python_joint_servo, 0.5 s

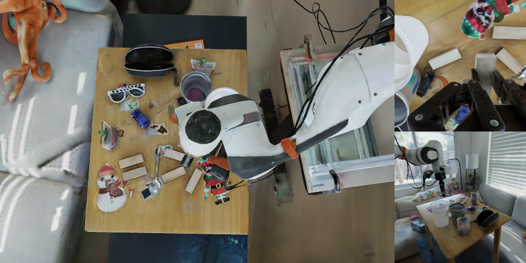R joints -26 -12 38 -116 4 109 45, 509 119 144, 5 -5 -100, 56 83 -1, 24. Camera 528 294 1235, -3 -20 -98, -99 14 0
arm.servo_j([-0.457, -0.203, 0.661, -2.016, 0.063, 1.902, 0.780])
arm.gripper.move(0.024)

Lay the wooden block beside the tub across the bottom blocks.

arm.servo_j([-0.404, 0.221, 0.721, -1.687, -0.258, 1.857, 1.317])
arm.gripper.move(0.000)
